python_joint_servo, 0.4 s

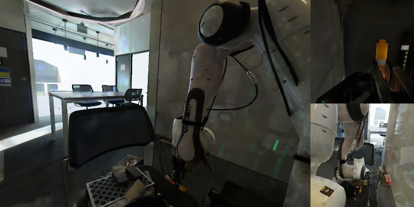R joints -9 29 -7 -151 -17 181 3, 384 -101 52, 0 -4 -100, 4 100 -4, 16. Camera 105 390 535, 68 -72 -16, -72 -69 6
arm.servo_j([-0.165, 0.509, -0.123, -2.632, -0.300, 3.167, 0.057])
arm.gripper.move(0.016)

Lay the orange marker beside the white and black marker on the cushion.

arm.servo_j([-0.183, 0.712, -0.107, -2.560, -0.276, 3.292, 0.057])
arm.gripper.move(0.000)
